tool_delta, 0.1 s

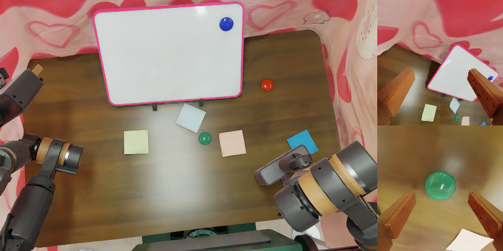R 254 1098 62, -1 100 0, -86 -1 -51, 53. L -351 760 244, 11 65 75, 82 -49 30, 53. Camera 1132, 0 98 17, 100 0 0

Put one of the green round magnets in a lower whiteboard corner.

R501499503500500500499 L500500500500500500499
